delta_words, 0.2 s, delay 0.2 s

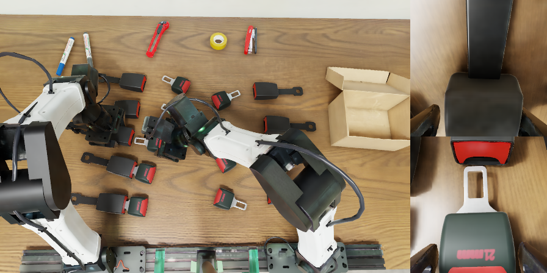R -103 771 246, -64 76 8, 15 2 99, 62. L -222 767 267, 21 98 -5, 18 1 98, 62. Camera 788, 3 94 33, 100 -3 0

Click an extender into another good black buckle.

R left 1 up 2 away 1 tipaway 0 close 42 L right 0 close 42
